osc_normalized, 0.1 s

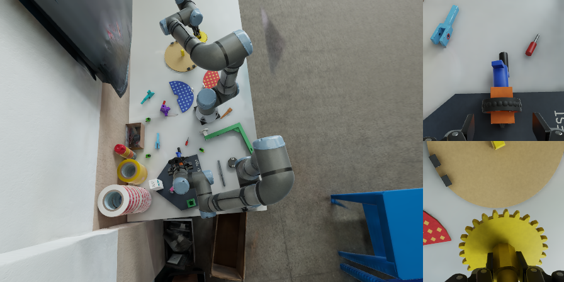R -145 -748 192, -25 7 -97, -29 -96 1, 28. L 295 -34 94, -7 -49 -87, -99 15 0, 66. Camera 219 244 1429, -11 -24 -96, -91 42 0

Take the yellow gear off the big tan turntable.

[-0.025, 0.010, -0.008, 0.006, 0.001, -0.019, 1.00, 0.000, 0.000, 0.000, 0.000, 0.000, 0.000, -0.51]
